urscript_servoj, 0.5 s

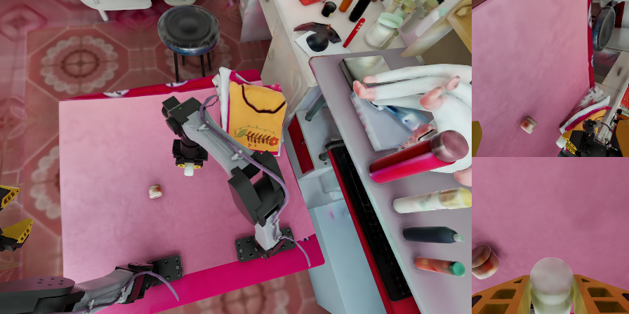R joints 27 117 97 -78 -14 39, 299 10 93, -23 16 -96, -24 -97 -11, 25. L joints 66 100 88 -84 49 3, 235 408 204, 66 -37 -65, 61 -25 75, 93. Camera 87 -19 776, 29 -17 -94, -22 -97 11
servoj([0.4749, 2.0420, 1.6927, -1.3584, -0.2493, 0.6855]) # right
rq_move(185) # right
servoj([1.1455, 1.7380, 1.5336, -1.4736, 0.8513, 0.0550]) # left
rq_move(0) # left

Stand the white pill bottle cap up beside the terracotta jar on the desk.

servoj([0.3440, 1.7400, 1.5027, -1.4128, -0.1395, 0.6196]) # right
rq_move(255) # right
